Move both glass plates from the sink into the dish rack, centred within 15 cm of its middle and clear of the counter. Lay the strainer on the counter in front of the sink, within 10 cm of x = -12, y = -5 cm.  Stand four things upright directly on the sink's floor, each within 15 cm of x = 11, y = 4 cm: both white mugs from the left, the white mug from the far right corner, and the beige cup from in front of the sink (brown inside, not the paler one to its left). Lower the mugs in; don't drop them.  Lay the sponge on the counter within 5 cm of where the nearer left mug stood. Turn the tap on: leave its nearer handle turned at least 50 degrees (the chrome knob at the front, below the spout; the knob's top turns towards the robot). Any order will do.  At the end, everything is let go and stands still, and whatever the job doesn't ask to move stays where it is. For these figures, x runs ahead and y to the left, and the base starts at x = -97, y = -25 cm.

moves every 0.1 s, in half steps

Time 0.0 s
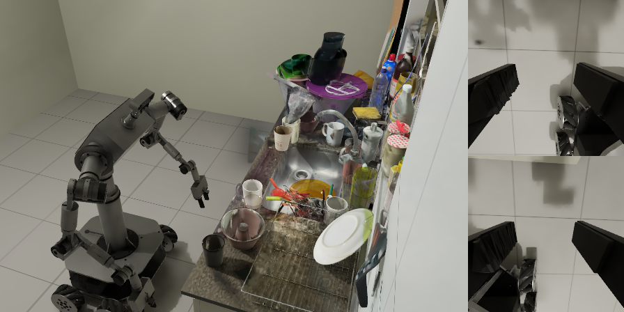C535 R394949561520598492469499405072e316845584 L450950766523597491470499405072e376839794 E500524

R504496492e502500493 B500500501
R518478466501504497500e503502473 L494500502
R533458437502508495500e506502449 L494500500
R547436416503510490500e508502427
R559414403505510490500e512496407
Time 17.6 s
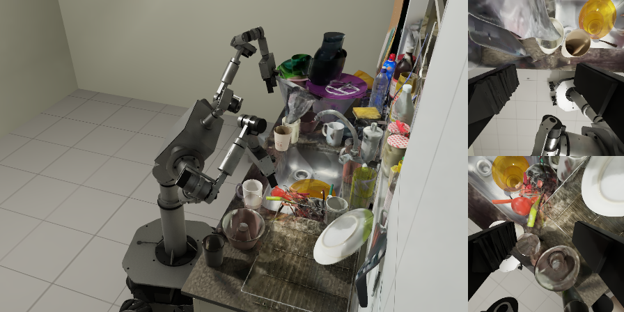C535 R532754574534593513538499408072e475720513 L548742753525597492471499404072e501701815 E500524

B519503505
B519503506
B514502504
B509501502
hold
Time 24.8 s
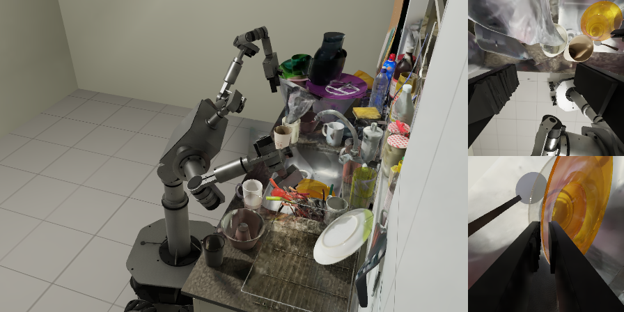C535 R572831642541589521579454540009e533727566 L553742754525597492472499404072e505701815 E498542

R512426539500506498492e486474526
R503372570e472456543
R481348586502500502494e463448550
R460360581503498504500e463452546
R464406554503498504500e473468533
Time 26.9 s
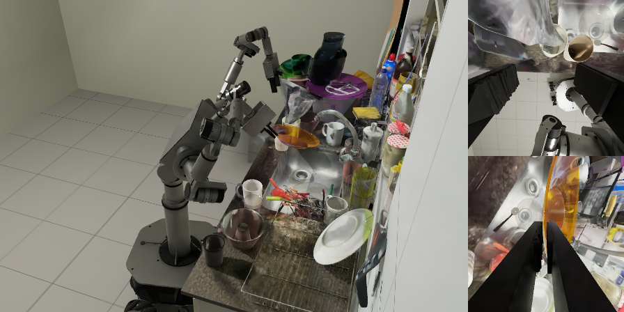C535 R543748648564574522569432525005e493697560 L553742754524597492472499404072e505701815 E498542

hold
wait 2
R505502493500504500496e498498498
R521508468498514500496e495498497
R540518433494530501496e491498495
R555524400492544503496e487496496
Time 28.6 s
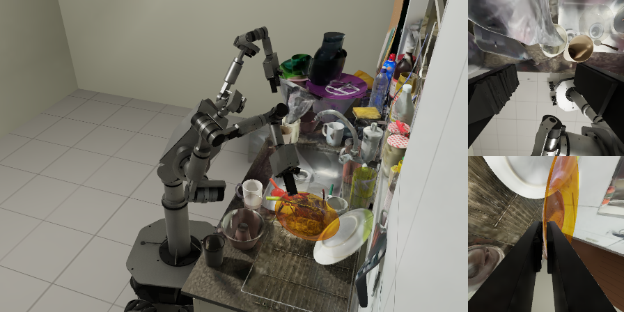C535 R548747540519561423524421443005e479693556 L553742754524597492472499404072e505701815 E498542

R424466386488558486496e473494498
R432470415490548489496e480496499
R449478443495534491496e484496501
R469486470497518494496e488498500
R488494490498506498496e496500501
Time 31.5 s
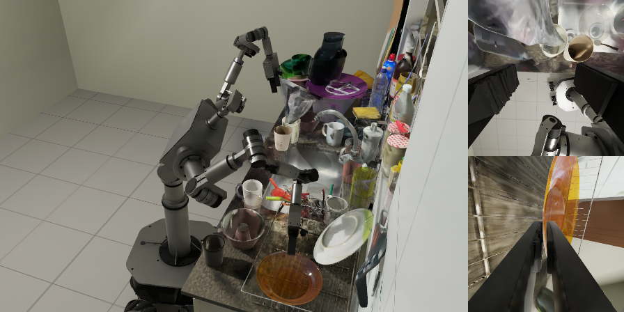C535 R549799518486554417489416447005e517712550 L553742754524597492472499404072e505701815 E498542

R500506500
R500502500500500502524
R500500502500500502524
R498500500500502500507
hold
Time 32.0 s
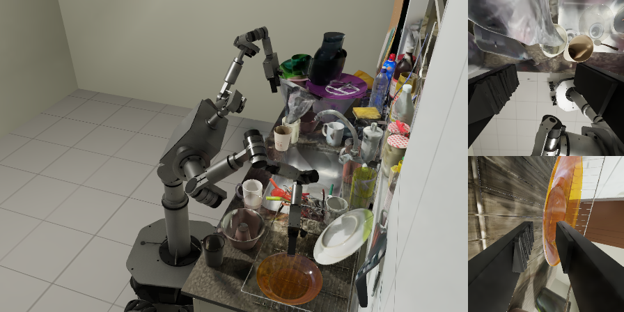C535 R549800518485554417490416447028e517712551 L553742754524597492472499404072e505701815 E498542

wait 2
R502492510
R503484520
R505484519
R505482517
R503480518
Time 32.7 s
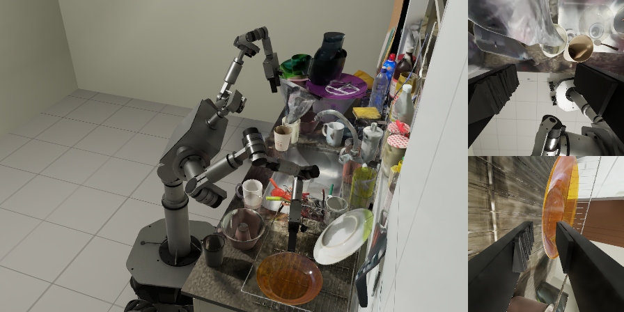C535 R550797522484554417490416447028e517711553 L553742754524597492472499404072e505701815 E498542

R503478520
R504484514
R503494504
hold
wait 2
R504494514504494501500e492492499
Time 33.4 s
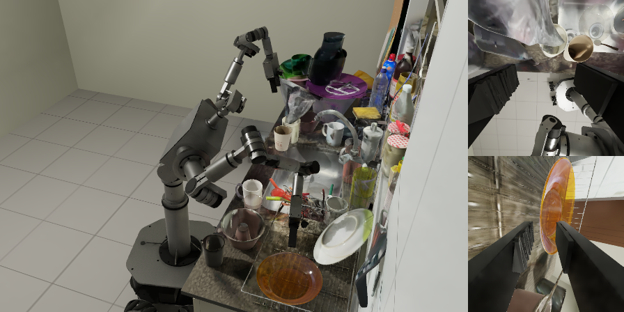C535 R551794525485555418490416446028e515709554 L553742754524597492472499404072e505701815 E498542

R515482546514480502500e472478500
R525462583525462502500e447462498
R528442611529446504500e425452498
R520424626527436502500e411450500
R508412626520434499500e405454499
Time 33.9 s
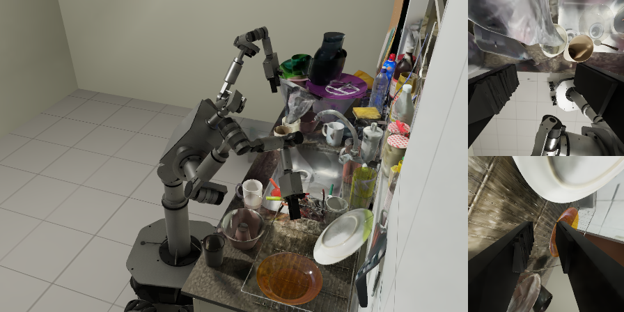C535 R556780552518572432523430432028e500700554 L553742754524597492472499404072e505701815 E498542

R498414614512438496500e409464498
R492430588505450493500e427476497
R490454552501470494500e451486498
R495482519500488498500e482494499
R498496502
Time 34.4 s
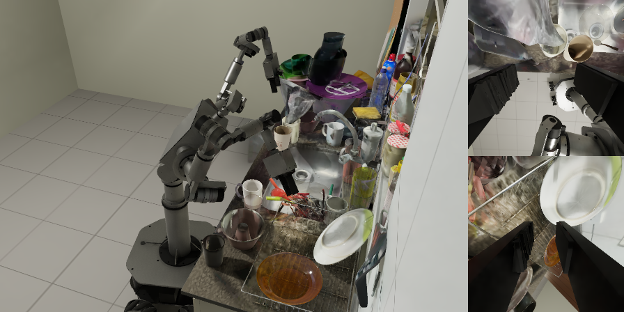C535 R555767568540573444542432440028e486695554 L553742754524597492472499404072e505701815 E498542

hold
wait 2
R510506511500496502500e507500505
R537520541501482504500e527504516
R567542577503466508500e551510526
R584562612504452510500e571518537
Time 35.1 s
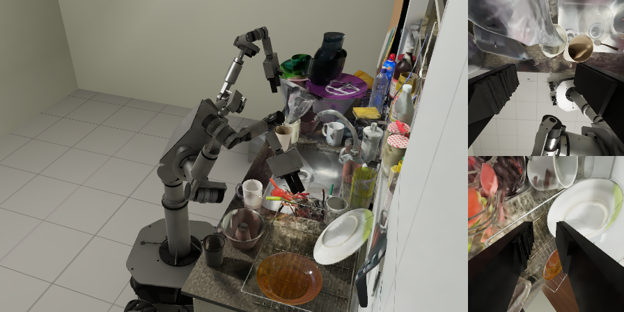C535 R565774580547576454556435449028e494697558 L553742754524597492471499404072e506701815 E498542

R591582642504440512500e584528545
R586596663506434513500e591538550
R574606675508432513500e593550552
R554606676510434511500e587556551
R532602663510442511500e578560548
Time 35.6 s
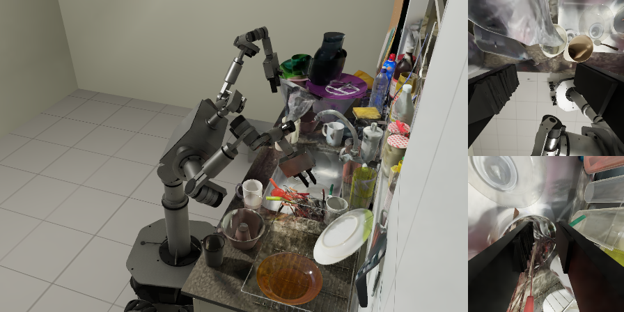C535 R585799626556583494582444490028e516708571 L553742754525597492471499404072e505701815 E498542

R516586637509452509500e563556541
R506566602509464505500e545544527
R501540559507480503500e527528516
R497516523502492502500e509510507
hold
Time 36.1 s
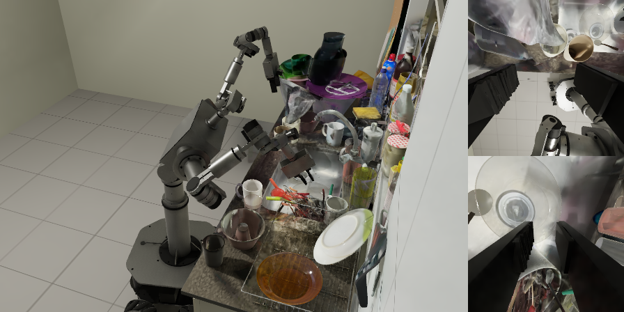C535 R587811646553584511584446506028e526717576 L553742754525597492472499404072e505701815 E498542

hold
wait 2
R493514495496492503500e505504493
R475554484491474507500e516518475
R449594471488456512500e526532458
R432608464486446516500e529538449
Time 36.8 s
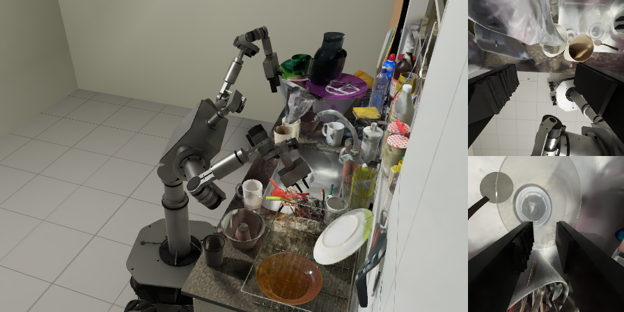C535 R580825643544588518582453532028e529721572 L553742754525597492472499404072e505701815 E498542

R428596467490452516500e523536454
R448562478495470509500e514524470
R478524489498488502500e506510489
R496502499
hold
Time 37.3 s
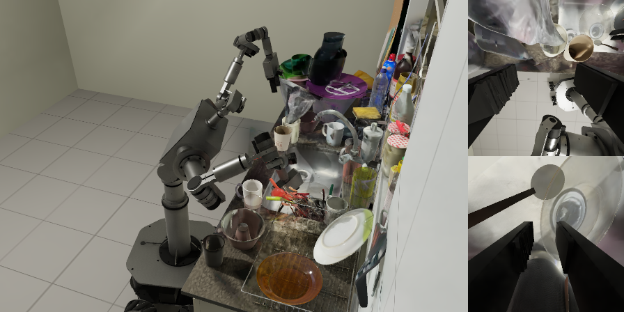C535 R570836639535591522576459550028e532725566 L553742754525597492472499404072e505701815 E498542

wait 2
R508510501
R516518502498502502500
R516520502
R513520504
R509522505
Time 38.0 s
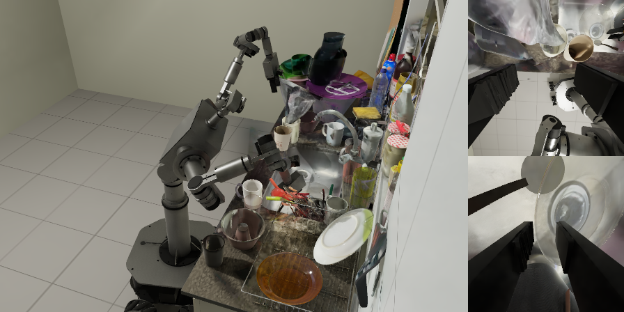C535 R574840639534591522577460549028e534729567 L553742754525597492472499404072e505701815 E498542

R507520505
R505516503
R504514501
R504512501
R502508502
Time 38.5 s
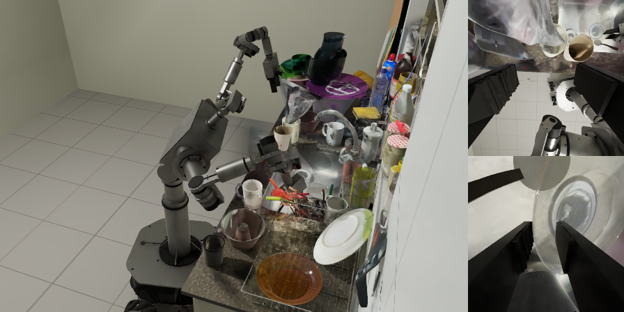C535 R575844640534592522577460549028e536731569 L553742754525597492472499404072e505701815 E498542

R500504502500500500472
R500500500500500500472
R500500500500500500480
R500500500500500500481
R500500498500500500481
R500488498
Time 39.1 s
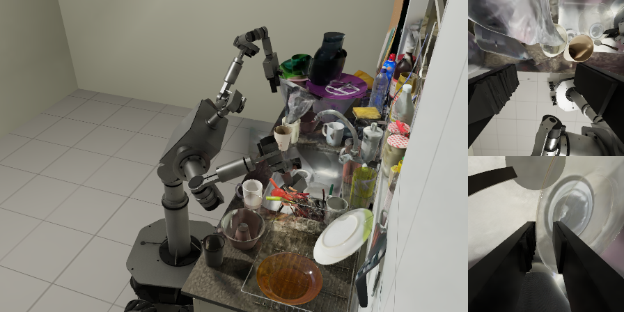C535 R576844641535591522576459550020e536731569 L553742754525597492472499404072e505701815 E498542

R498476498
R498484500
R500484500500500500482
R498476498500500500483
R498470500500500500483
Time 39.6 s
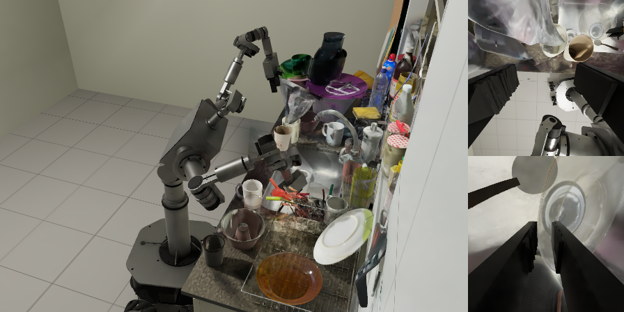C535 R575838640535591522577459549017e534729567 L553742754525597492472499404072e505701815 E498542

R500482502500500498484
R502494502500500498485
R502498500500498500485
hold
hold
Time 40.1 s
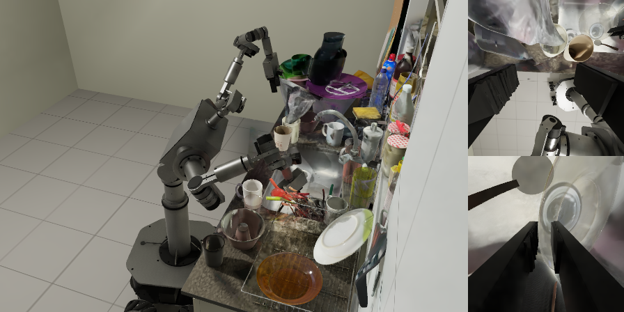C535 R576837640535591522576459550015e533727567 L553742754525597492472499404072e505701815 E498542

hold
hold
R503484504502502498490e494492501
R508442515503508493490e481470505
R512386526502516490490e461444510
R507336533506520485488e439422511
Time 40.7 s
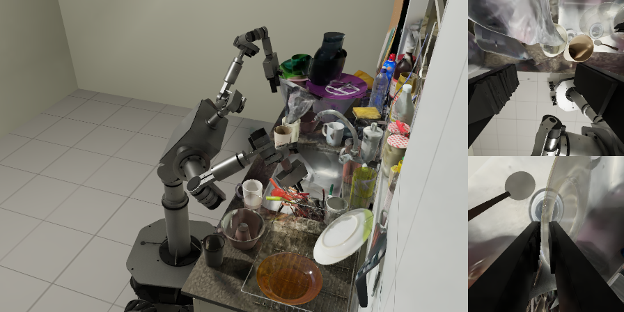C535 R576820643541589520578455542008e527720568 L553742754525597492472499404072e505701815 E498542

R489304536509522480492e416410509
R466290531509522476495e398408508
R441290525509522476500e386414507
R420302516509522478500e377424505
R410334506509520480500e381440502
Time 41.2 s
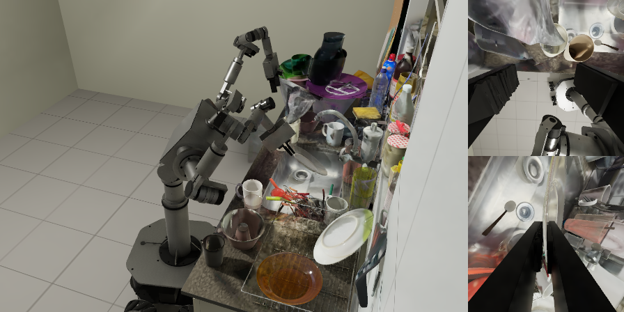C535 R561768649560579514576439520005e501699570 L553742755524597492472499404072e505701815 E498542

R411370500507516483496e393458500
R427408497504512485496e417472499
R457446497503506491496e449486500
R484478498e479494497
R498494500
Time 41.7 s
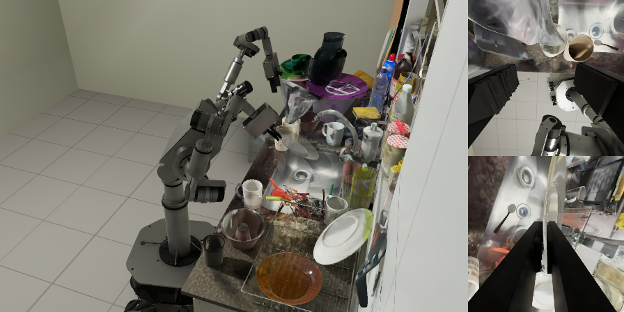C535 R548752648567574511572432513005e483692570 L553742754524597492472499404072e505701815 E498542

hold
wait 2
R502500471498510498496e486496500
R505502400489538496496e458490501
R500492328484570490496e427486501
R483476296487582484496e413488499
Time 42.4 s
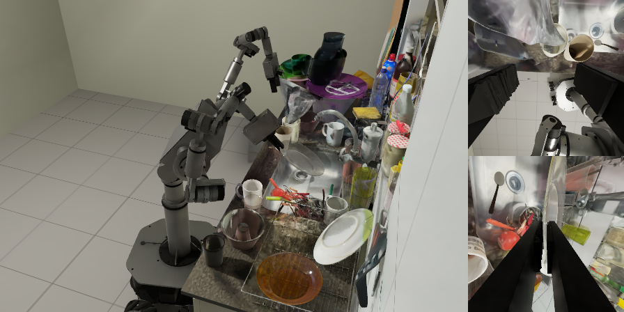C535 R547751622569570481570429491005e475691570 L553742755524597492472499404072e505701815 E498542

R469468313491576481496e417494497
R470474381494550485496e443498501
R487488455497518494496e478500501
R499496492
hold
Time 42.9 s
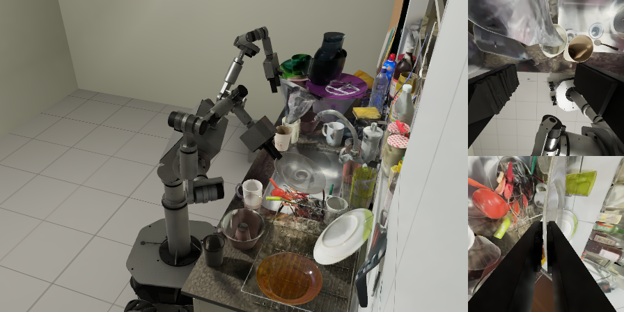C535 R543747600564564457559423473005e464690569 L553742754524597492471499404072e506701815 E498542

hold
hold
R503500483500508498496e500500502
R514500437499526496496e506498499
R522498381499546494496e514498498
R519496337495564493496e518498497
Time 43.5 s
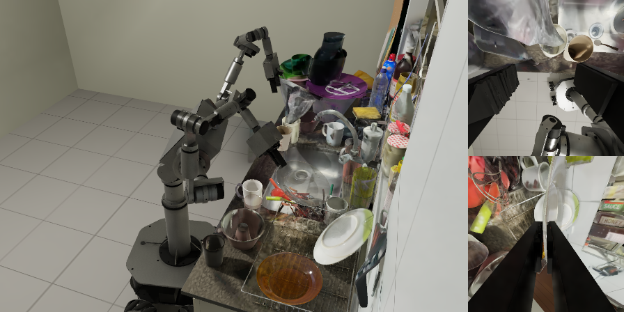C535 R546747581553561441547421461005e465690569 L553742754524597492471499404072e506701815 E498542

R500492310491576491496e522498499
R477486305488578490496e520498499
R460480320486574488496e518498497
R448478350484566488496e516498499
R448480389484550490496e512498502
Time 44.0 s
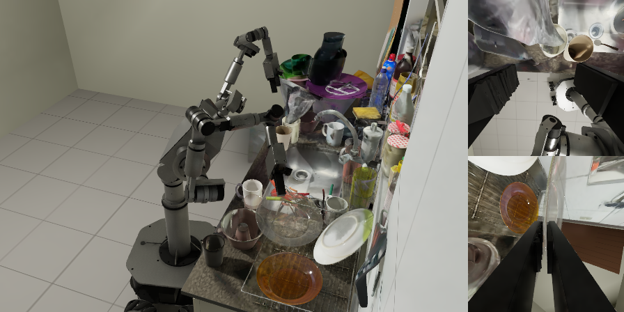C535 R537742535508549413507413452005e471690569 L553742754524597492472499404072e505701815 E498542

R466486439491528493496e506498501
R486494478498510498496e502500500
R497498496
hold
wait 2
R508508499e514500500
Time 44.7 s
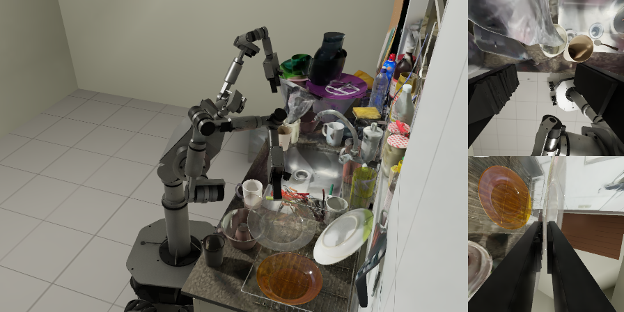C535 R534741529502546411501411454005e471689568 L553742754524597492471499404072e505701815 E498542

R527538494500504500496e548506496
R549576488500510500496e590514492
R558608483500512502496e619526487
R551630478501514504496e629540482
R536636472501516504496e624552480
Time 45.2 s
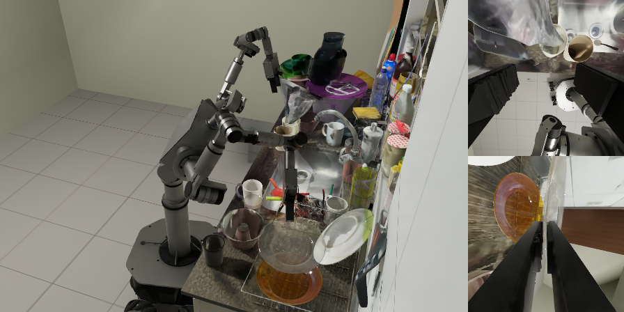C535 R547767525492547412495412454005e497696565 L553742754524597492471499404072e506701815 E498542

R522628470500516502496e608556481
R508604474498514502496e585552485
R501564484498510502496e551536490
R499524494e520514497
hold
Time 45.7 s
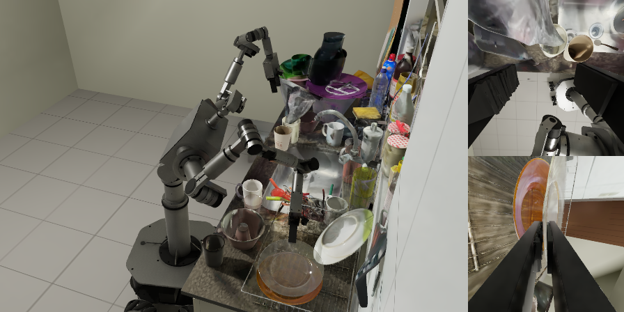C535 R549786520484546413492411455005e513706562 L553742754524597492471499404072e505701815 E498542

hold
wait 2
R500512500
R500524500
R500526502
R500526502
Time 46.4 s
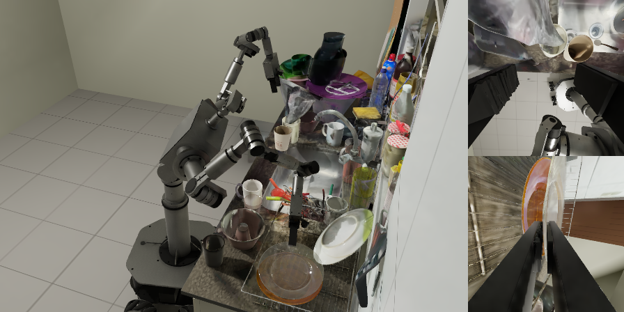C535 R550790520484546413491411454005e516707563 L553742754524597492471499404072e505701815 E498542

R500516500
R498514500
R500518500
R500520500
R500514500
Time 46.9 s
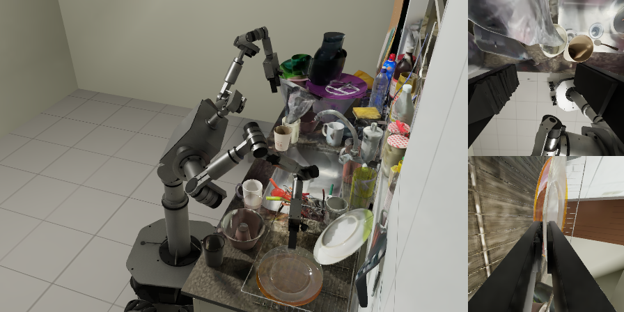C535 R550794520484545412490411456005e518709563 L553742754524597492471499404072e505701815 E498542

R500506500
R500502500500498502524
R500500500500498502524
R500500500500500500507
hold
